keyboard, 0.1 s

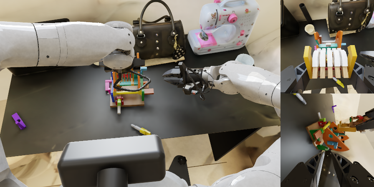R 107 712 507, -85 43 31, -39 -90 20, 20. L -59 630 477, -1 91 40, 100 0 2, 68. Camera 856, 0 86 51, 100 0 0

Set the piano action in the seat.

R> x1 L> d1 f9 w9 x40
